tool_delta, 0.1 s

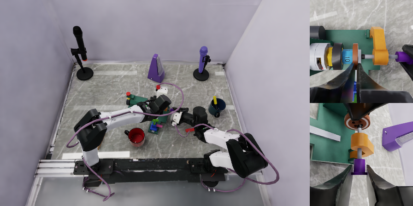R 135 864 457, -79 30 53, 19 -71 68, 26. L 45 849 469, 18 66 73, 97 0 -25, 8. Camera 978, 3 86 51, 100 -3 0

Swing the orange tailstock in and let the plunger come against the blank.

R504500507501503501474 L501499499499501500492
